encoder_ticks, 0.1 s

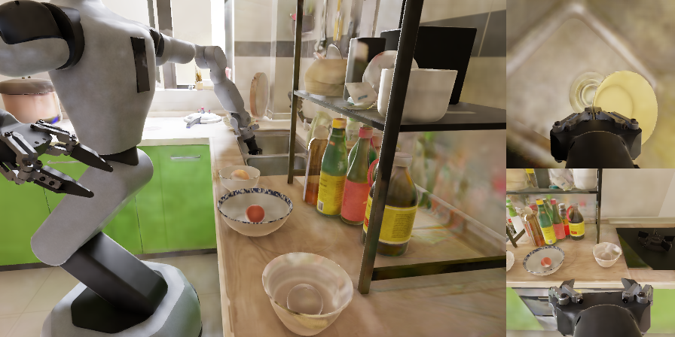R joints -130 50 110 122 51 -36 -54, 300 -450 233, 77 30 -57, 37 -93 1, 90. L joints 171 19 -59 -50 -166 23 19, 340 706 -174, 42 -1 -91, 78 -51 37, 3. Camera 573 -773 392, -18 92 -35, 98 19 1
563,2622,3296,3441,2630,1642,1433,90,3989,2269,1382,1480,154,2309,2261,3

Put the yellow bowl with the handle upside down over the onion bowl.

565,2622,3292,3442,2631,1642,1434,90,3986,2266,1381,1478,155,2310,2262,0
